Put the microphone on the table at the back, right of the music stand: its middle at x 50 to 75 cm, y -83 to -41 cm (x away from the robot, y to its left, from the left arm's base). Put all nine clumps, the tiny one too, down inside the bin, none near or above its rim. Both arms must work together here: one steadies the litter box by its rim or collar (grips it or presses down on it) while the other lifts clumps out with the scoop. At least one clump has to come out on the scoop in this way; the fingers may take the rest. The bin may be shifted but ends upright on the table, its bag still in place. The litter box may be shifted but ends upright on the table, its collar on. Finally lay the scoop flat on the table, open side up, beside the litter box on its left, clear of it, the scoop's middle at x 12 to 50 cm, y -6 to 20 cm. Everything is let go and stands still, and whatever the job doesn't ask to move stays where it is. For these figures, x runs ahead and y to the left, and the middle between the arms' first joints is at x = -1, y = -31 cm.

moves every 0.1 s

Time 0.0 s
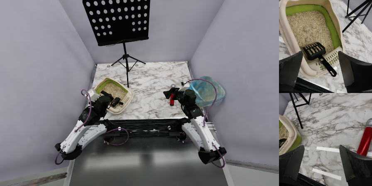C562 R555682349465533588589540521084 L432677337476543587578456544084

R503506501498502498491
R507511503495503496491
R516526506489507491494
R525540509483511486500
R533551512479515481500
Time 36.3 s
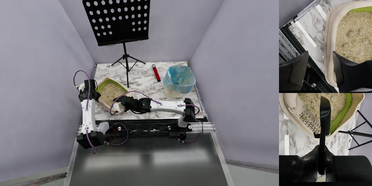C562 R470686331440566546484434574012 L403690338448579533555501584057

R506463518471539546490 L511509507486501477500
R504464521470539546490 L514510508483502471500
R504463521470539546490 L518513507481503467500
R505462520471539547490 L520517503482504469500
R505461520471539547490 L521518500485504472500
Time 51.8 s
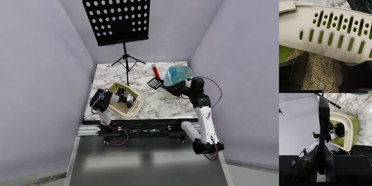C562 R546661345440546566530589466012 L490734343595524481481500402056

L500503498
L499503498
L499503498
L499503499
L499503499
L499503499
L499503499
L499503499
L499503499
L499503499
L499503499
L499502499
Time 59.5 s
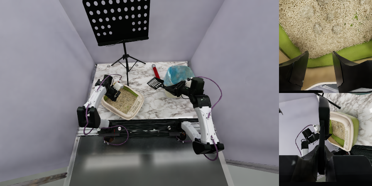C562 R546661345440546566530589466012 L438712350522596517571496429056

L509472516510548477500
L511475515509549476500
L512477514509549475500
L513480510508544477500
L514483506507539478500
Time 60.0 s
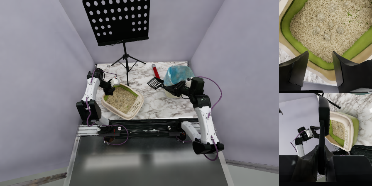C562 R546661345440546566530589466012 L438699361554584509521498402056

L514489499504530483500
L512492497502522486500
L510498494500514489500
L507500494498508492500
L505503495497504494500
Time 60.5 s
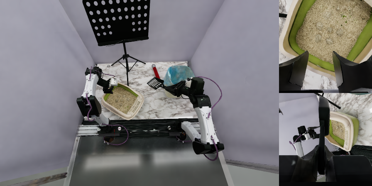C562 R546661345440546566530589466012 L440695362563578501498502400056

L504505497496502495500
L504505498496501495500
L504505498496500495500
L503505498496500496500
L502503498497500497500
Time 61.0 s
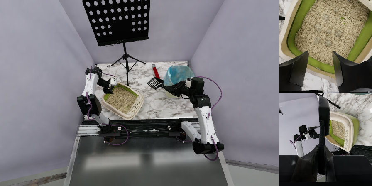C562 R546661345440546566530589466012 L441696361566575498497500400056

L501501498
hold
hold
hold
hold
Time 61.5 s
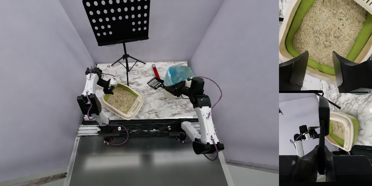C562 R546661345440546566530589466012 L441697361567574497497498400056

hold
L504503499501500500509
L509507497501501500509
L522516492500502498507
L534525488500502497500
L546529484501503496500
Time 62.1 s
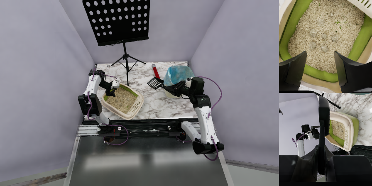C562 R546661345440546566530589466012 L447703357568573492494495400065

L550528486504502495500
L550527490505501494500
L550528492505500493500
L550529494505500493500
L551530494505499492500
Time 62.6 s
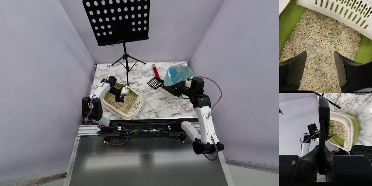C562 R546661345440546566530589466012 L465716349571569486487493401065

L547528497505499487500
L543526500504499481500
L536523504503500472500
L533523505501502466500
L530523504500504464500
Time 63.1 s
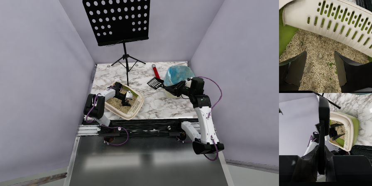C562 R546661345440546566530589466012 L478728345585550483484492402065

L528519503500504464500
L527510503504503472500
L526503502506503479500
L525500501507503486500
L525502499504503491500
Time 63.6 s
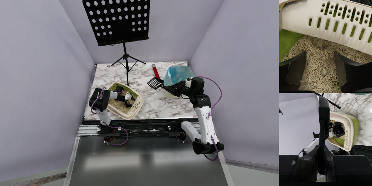C562 R546661345440546566530589466012 L485734346594527481482496402065

L523504496502502494500
L520504495501501496500
L515504496
L511504496
L507504497
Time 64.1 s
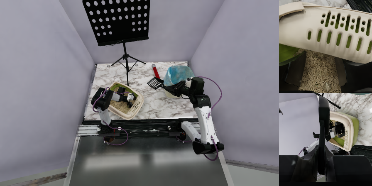C562 R546661345440546566530589466012 L491734345596521479479499402065

L504504496
L502504496
L502505495
L501505495
L501505495
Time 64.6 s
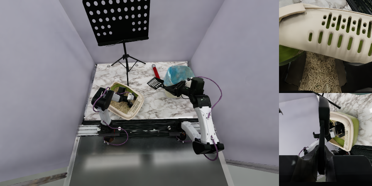C562 R546661345440546566530589466012 L492734345596521480479499402065

L501505496
L501504498
L500504499
L499504499
L499504499
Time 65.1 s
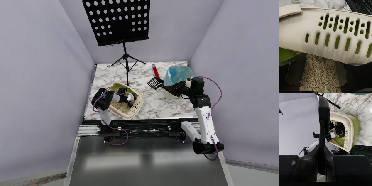C562 R546661345440546566530589466012 L493734344596520479479500402065

L499504499
L499504499
L499504499
L499503499
L499503499
L499503499
L501503499499500501460
L502504498499500501460
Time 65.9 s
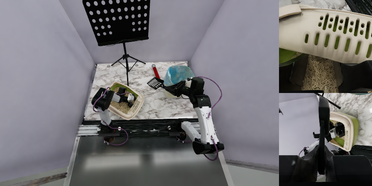C562 R546661345440546566530589466012 L493734344596520479479500402047

L502504499499499501460
L500504500499499501461
L499504500500499501461
L499504500500499501461
L499504500
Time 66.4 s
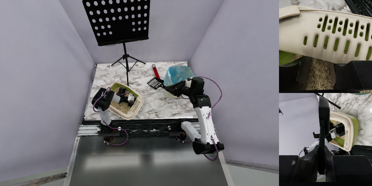C562 R546661345440546566530589466012 L493734344596520479479500402039

L499503500
L499504500
L499504500
L499504500
L499504500
L496502501500499505490
L493500502500497509490
L484495504502494519490
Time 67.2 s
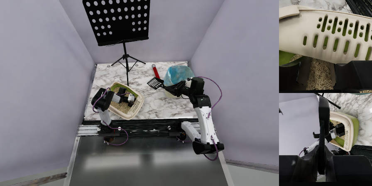C562 R546661345440546566530589466012 L493734344595523481480499402039

L476491506503491528490
L468486508503488535490
L462482510502486537490
L456477513500481538490
L450473515498475538490
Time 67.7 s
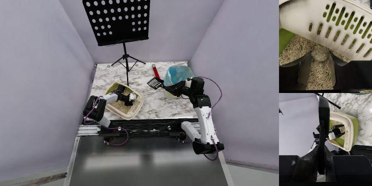C562 R546661345440546566530589466012 L480732346578563496499495400039

L445472514496470537490
L442471513494466536490
L441474509492462533490
L439476506490460531490
L438481499488456526490
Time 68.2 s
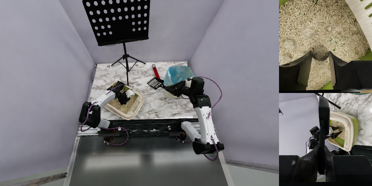C562 R546661345440546566530589466012 L462727347543590511535494407039

L437483496488454523490
L439487495489454519490
L443490494490456517490
L463498499495468511490
L479507504499480505490
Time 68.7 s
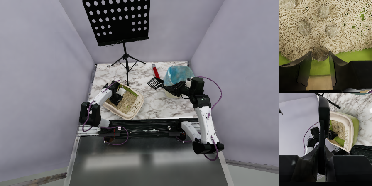C562 R546661345440546566530589466012 L440726342507599507579498439039

L494512508502490501490
L499516508503494498490
L501513511504496497490
L502508513506497496490
L502502515506498496490
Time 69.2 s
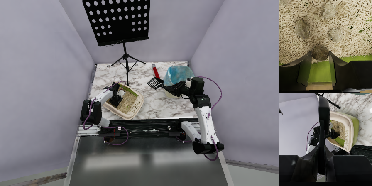C562 R546661345440546566530589466012 L438732341505600505582499443039

L502499514506498496490
L502497513505498496490
L502496512505498496490
L502496511504498497490
L502496511504498497490
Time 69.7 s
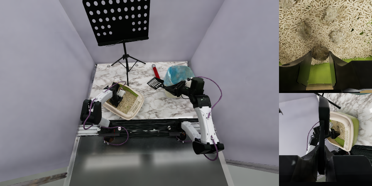C562 R546661345440546566530589466012 L438733342505600506582499443039

L502496510504498497490
L502496509504499497490
L503496507503500498490
L504496505502500498490
L504496504
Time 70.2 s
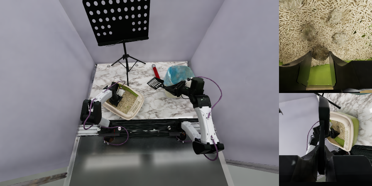C562 R546661345440546566530589466012 L438733343506599509583500444039

L504496503
L503497503
L502497502
L501498501
L501498501
